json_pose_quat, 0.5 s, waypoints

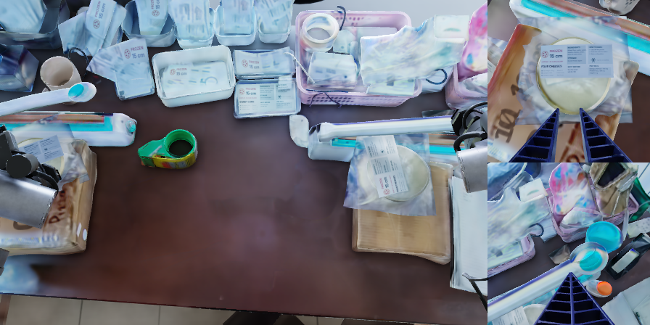R 604 -453 226, 66 -32 -68, -42 -91 2, 0. L 468 476 130, 40 34 -85, 48 -87 -13, 30. Camera 194 12 1028, 35 1 -94, 4 -100 0
{"right": {"position": [0.604, -0.453, 0.226], "rotation": [0.093, 0.895, -0.193, 0.390], "gripper": 0.000}, "left": {"position": [0.468, 0.476, 0.130], "rotation": [0.126, -0.935, -0.224, -0.244], "gripper": 0.030}}

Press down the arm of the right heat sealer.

{"right": {"position": [0.615, -0.476, 0.166], "rotation": [0.101, 0.884, -0.227, 0.395]}, "left": {"position": [0.477, 0.458, 0.131], "rotation": [0.157, -0.896, -0.333, -0.251]}}
